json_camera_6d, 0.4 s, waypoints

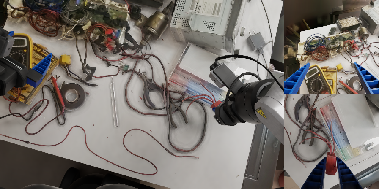R 203 33 912, -23 6 97, 78 -58 22, 23. L -267 -112 835, 40 -59 71, 86 50 -7, 102. Camera 1000, 0 -16 -99
{"right": {"position": [0.203, 0.033, 0.912], "rotation": [-0.580, -0.810, -0.086, 0.782, -0.583, 0.221], "gripper": 0.023}, "left": {"position": [-0.267, -0.112, 0.835], "rotation": [0.311, -0.639, -0.703, 0.864, 0.498, -0.072], "gripper": 0.102}}

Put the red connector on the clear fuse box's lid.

{"right": {"position": [0.218, -0.011, 0.924], "rotation": [-0.560, -0.825, -0.081, 0.798, -0.563, 0.216], "gripper": 0.000}, "left": {"position": [-0.267, -0.112, 0.835], "rotation": [0.311, -0.639, -0.703, 0.864, 0.498, -0.072], "gripper": 0.102}}
